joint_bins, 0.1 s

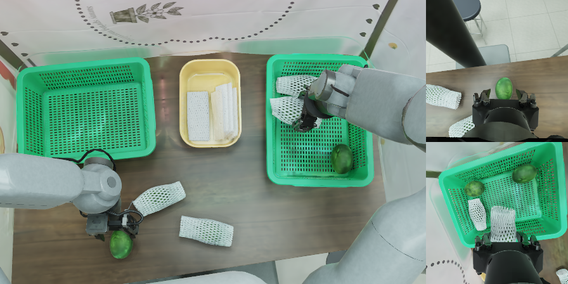R joints -107 -59 24 106 -96 5 14, 442 -318 160, 20 12 -97, -92 37 -14, 64. L joints -46 -67 123 -119 8 -17 36, 205 160 95, -34 4 -94, 12 99 0, 71. Camera 134 -61 1325, 22 -3 -98, -15 -99 0

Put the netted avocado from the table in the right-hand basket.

113 126 129 112 116 110 133 131 128 128 128 128 128 128 128 198
